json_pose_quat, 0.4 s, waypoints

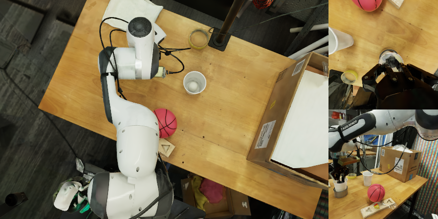R 660 200 102, -4 2 -100, -35 94 3, 25. Camera 368 -11 1361, 12 5 -99, 39 -92 0
{"arm": {"position": [0.660, 0.200, 0.102], "rotation": [0.020, 0.177, -0.984, -0.011], "gripper": 0.025}}

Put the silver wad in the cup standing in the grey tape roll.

{"arm": {"position": [0.665, 0.200, 0.084], "rotation": [0.005, 0.177, -0.984, -0.001], "gripper": 0.014}}
